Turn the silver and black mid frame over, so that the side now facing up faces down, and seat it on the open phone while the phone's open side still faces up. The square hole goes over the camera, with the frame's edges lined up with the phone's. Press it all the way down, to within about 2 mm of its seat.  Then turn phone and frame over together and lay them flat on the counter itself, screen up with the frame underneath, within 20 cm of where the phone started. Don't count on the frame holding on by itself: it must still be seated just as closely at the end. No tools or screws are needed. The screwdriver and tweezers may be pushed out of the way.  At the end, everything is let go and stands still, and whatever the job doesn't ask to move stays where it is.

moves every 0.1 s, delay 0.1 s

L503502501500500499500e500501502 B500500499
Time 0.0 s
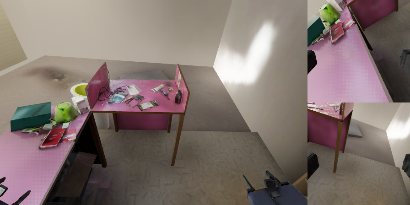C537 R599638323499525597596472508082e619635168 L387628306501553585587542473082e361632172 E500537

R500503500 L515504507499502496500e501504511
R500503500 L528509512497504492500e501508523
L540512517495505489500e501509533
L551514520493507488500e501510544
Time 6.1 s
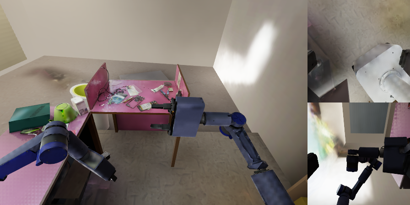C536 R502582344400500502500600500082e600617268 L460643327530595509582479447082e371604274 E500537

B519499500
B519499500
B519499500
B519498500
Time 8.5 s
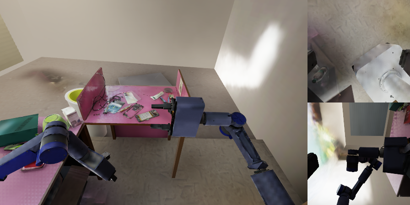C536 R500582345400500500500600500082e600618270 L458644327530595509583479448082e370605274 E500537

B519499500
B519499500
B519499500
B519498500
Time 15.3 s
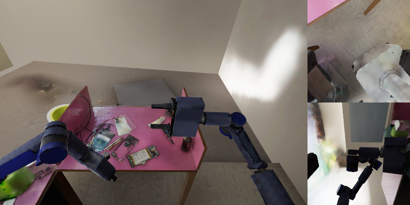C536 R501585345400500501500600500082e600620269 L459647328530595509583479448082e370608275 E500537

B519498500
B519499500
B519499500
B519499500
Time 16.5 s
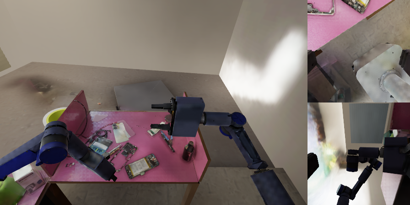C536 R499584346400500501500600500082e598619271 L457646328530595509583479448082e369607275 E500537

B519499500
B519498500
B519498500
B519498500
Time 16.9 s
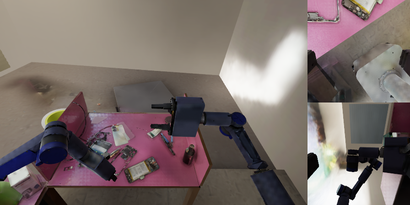C536 R500577348400500500500600500082e600612273 L459639330530595509583479448082e370600276 E500537

B519499500
B519499500
B519499500
B519499500
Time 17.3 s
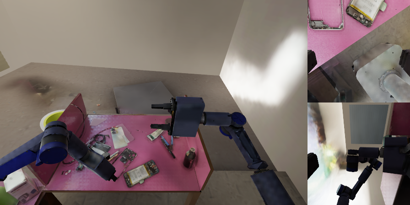C536 R500585339400500499500600500082e601620265 L459647320530595509584479449082e371608266 E500537

B519499500
B519498500
B519498500
B519498500
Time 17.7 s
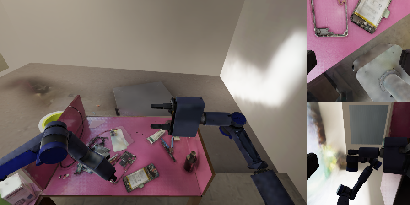C536 R500583343400500501500600500082e600618268 L459645325530595509583479448082e371606272 E500537

B519499500
B518499500
B518499500
B518499500
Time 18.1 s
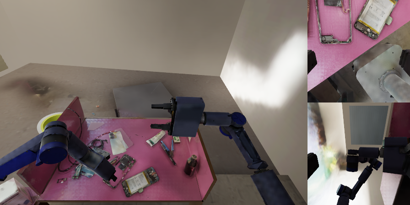C536 R499584344400500501500600500082e598620268 L457646326530595509583479448082e369607273 E500537

B519499500
B519498500
B519498500
B519498500
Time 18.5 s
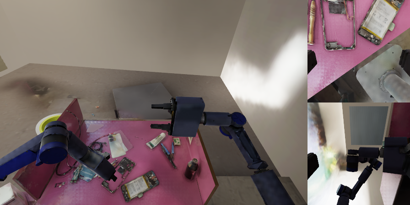C536 R502582342400500501500600500082e601617267 L461644325530595509583479448082e372605271 E500537

B514499500
B509499500
hold
hold
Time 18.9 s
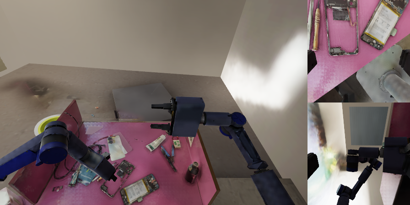C536 R504584343400500500500600500082e603619268 L462645325530595509583479448082e374606272 E500537

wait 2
L503503500e502499502
L510510500498502502500e508496506
L517519500495504504500e517491513
L523525500493505504500e524486518
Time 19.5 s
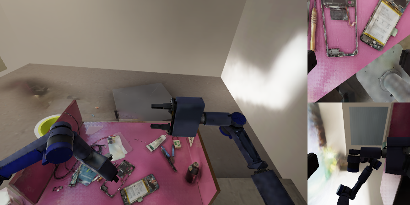C536 R504584343400500500500600500082e603619268 L465648325528596506582479447082e377605273 E500537

L524529502492505506500e529482520
L523531506493505507500e535478522
L519531511494503508500e538475521
L513528518496501509500e540472520
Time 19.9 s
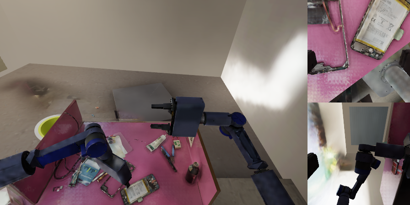C536 R504584343400500501500600500082e603619268 L475664327517598492581481444082e392595283 E500537

L508520525499500509500e541470517
L503513532501498509500e540471514
L499506537503497508500e538472510
L497500537505497506500e532475507
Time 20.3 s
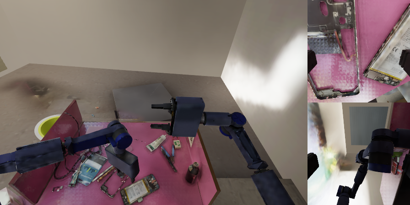C536 R504584343400500501500600500082e603619268 L477671340505600492584492446082e408584289 E500537

L496494535506497505500e526479504
L497492528505497504500e520485502
L499494516503498502500e512491501
L500497505e503497501
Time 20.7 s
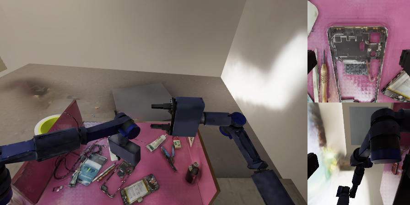C536 R504584343400500501500600500082e603619268 L475668352499600499586500449082e417577290 E500537

hold
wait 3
L500507500e502504498
L500519499e506511496
L500521499e507512495
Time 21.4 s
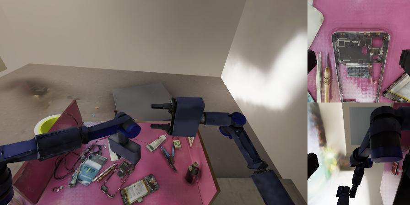C536 R504584343400500501500600500082e603619268 L475670352499600500586501449082e418577290 E500537

L500511499e503506498
L500503499
hold
hold
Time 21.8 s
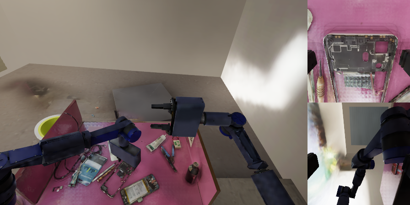C536 R504584343400500501500600500082e603619268 L475674352499600500586501449082e420580289 E500537

hold
L500501500
L500502499
L500503499
L500504499
L501504499500501500500
L501502500
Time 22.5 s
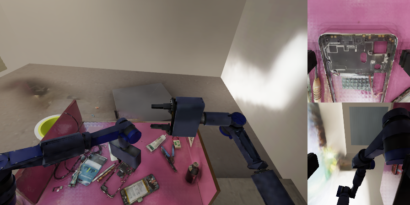C536 R504584343400500501500600500082e603619268 L475676351499600500586501449082e420580289 E500537

L500502500
L500503499
L500504499
L500504500
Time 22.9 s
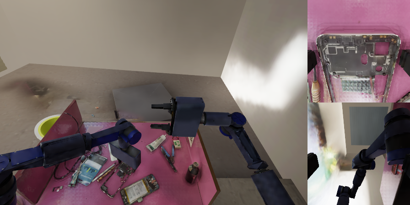C536 R504584343400500501500600500082e603619268 L475677351499600500586501449082e420581289 E500537

L500503500
L500503499
L500502499
L500500500
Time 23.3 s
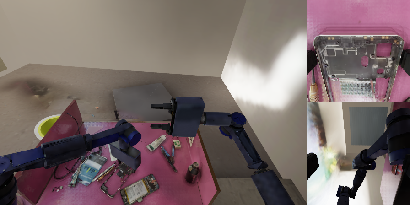C536 R504584343400500501500600500082e603619268 L475677351499600500586501449082e421582288 E500537

hold
L500500499
L500499499
hold
hold
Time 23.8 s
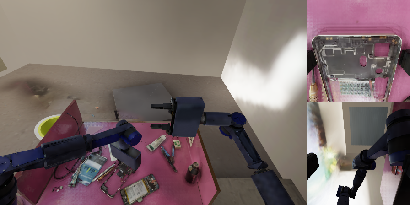C536 R504584343400500501500600500082e603619268 L476677351499600500585501448082e421582288 E500537

hold
L500500500500500500482
L500499500500500500482
L500499500500500500489
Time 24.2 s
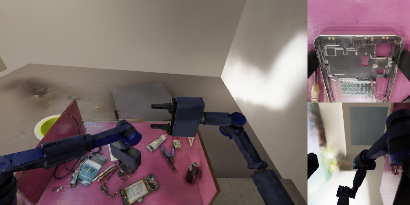C536 R504584343400500501500600500082e603619268 L476677351499600500585501448075e420581288 E500537

L500500500500500500490
L500500500500500500490
L500495500
L501490500500500499490
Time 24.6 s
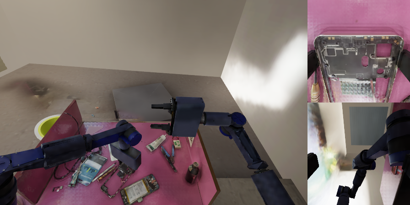C536 R504584343400500501500600500082e603619268 L476677351499600500585501448075e419581289 E500537

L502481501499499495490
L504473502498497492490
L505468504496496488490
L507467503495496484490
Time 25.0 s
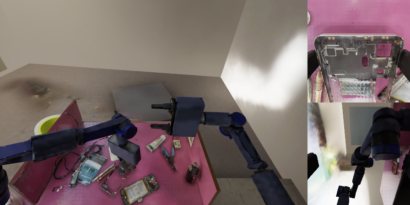C536 R504584343400500501500600500082e603619268 L478667351512599496587488451075e411578291 E500537

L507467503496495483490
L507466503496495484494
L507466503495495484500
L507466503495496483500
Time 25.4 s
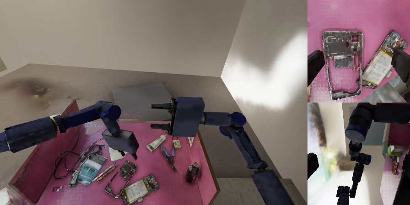C536 R504584343400500501500600500082e603619268 L481654352533594492585466459066e402576292 E500537

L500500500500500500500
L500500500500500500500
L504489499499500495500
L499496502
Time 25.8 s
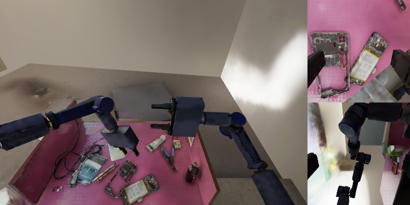C536 R504584343400500501500600500082e603619268 L483648352542590490582457461065e398576292 E500537

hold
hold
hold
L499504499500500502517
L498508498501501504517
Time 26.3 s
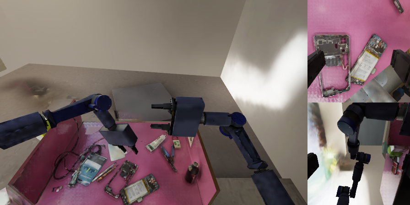C536 R500581341400500501500600500082e600616265 L478646351542590490582458461075e394573290 E500537

L498510497501501506507
L497512497501501507500
L497513496502501507500
L497511497501501506500
